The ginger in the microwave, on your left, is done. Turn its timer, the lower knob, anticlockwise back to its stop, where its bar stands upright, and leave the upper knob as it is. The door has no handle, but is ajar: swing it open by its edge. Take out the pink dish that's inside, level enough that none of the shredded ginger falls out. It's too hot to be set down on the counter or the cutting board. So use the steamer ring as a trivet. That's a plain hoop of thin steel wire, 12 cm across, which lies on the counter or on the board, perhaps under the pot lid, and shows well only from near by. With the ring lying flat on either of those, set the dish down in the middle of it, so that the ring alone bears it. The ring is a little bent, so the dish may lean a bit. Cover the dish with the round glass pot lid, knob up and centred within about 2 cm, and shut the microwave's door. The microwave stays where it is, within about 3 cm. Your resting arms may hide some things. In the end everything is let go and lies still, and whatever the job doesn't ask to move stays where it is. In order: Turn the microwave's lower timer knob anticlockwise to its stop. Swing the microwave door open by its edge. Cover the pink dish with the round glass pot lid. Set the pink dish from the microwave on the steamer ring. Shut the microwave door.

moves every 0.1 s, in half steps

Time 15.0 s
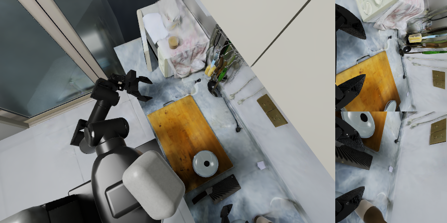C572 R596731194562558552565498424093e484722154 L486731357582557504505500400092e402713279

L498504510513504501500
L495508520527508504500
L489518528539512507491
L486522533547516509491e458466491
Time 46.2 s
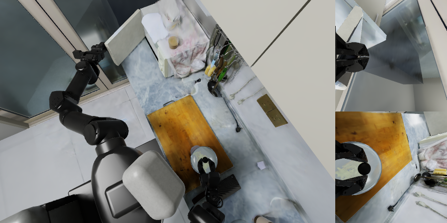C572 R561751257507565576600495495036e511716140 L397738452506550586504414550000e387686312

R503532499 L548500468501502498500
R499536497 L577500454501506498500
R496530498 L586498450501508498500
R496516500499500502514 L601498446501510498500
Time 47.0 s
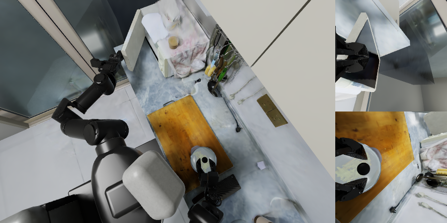C572 R561756256507565576600495495052e509715139 L431738434513550586508413549000e387693302

R495468464 L629500466501512498500
R496442447 L633500476500516500500
R495436431 L630498486498516499500
R496430419 L619498496499516497500
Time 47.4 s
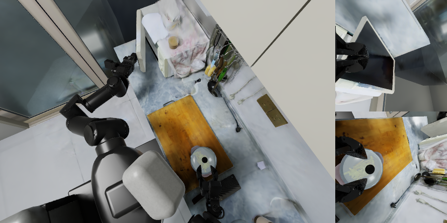C572 R559745246507565576600496495054e506711132 L456738430521550584512414549000e393697308

R496430414 L614498503501516498500e539516540
R497442426 L595500509502514501500e539516538
R499454440 L584500513500512500500
R498478466 L568500514500508500500
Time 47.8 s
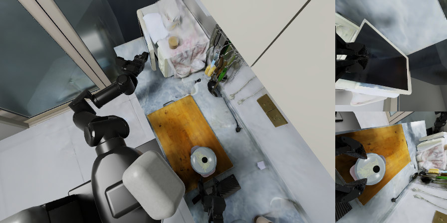C572 R558734233507565576600495494054e501706125 L473738432528550582516413547000e400699315

R501494487 L560498513500506500500
L548500511
L541500512
L532500511
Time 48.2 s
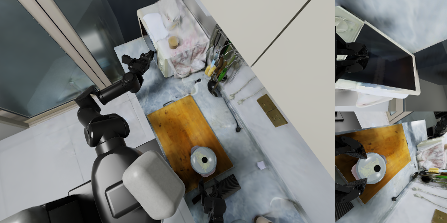C572 R558733232508565575600495494054e500706124 L482737434529550582516413547000e405700321

L527500508
L515500505
L505500503
L492494479
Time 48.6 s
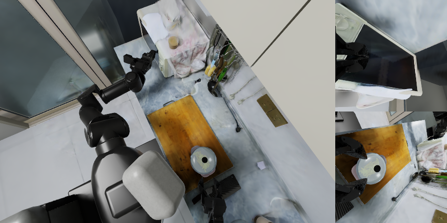C572 R558733232508565575600495494054e500706124 L484737435529550582516413547000e406700322

L481490456
L464494436
L458494429
L459494432e456504433
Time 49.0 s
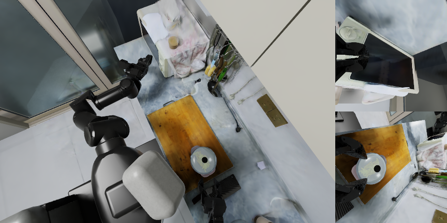C572 R558733232508565575600495494054e500706124 L478735423530550582517413547000e399700313

L464494441e464504436
L479498466
L493500488
hold
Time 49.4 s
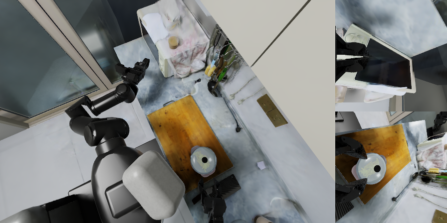C572 R558733232508565575600495494054e500706124 L475735417530550582516413547000e395700307

hold
hold
hold
hold
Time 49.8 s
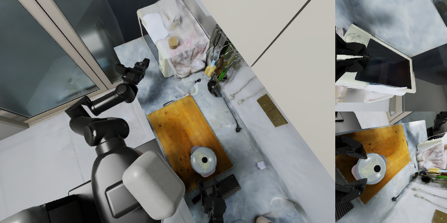C572 R558733232508565575600495494054e500706124 L475735417530550581516413547000e395700307

hold
hold
hold
hold
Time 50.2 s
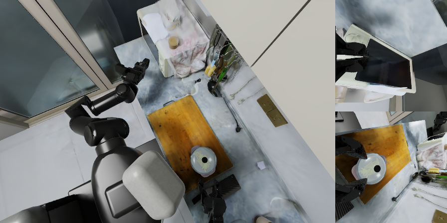C572 R558733232508565575600495494054e500706124 L475735417530550581517413547000e395700307

hold
hold
hold
hold
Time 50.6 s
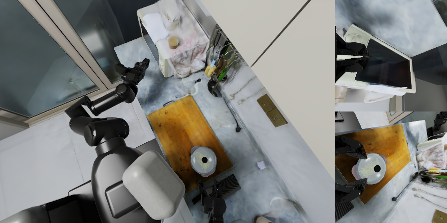C572 R558733232508565575600495494054e500706124 L475735417530550581517413547000e395700307

done
